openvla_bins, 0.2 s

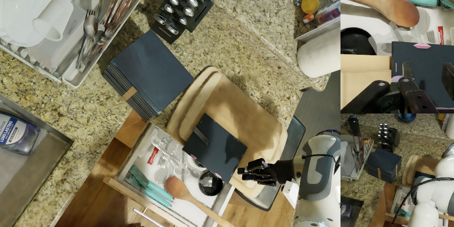R 241 200 1032, -82 16 55, -52 -61 -60, 36. Camera 1000, 36 -17 -92

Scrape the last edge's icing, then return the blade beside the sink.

115 113 127 157 138 93 103
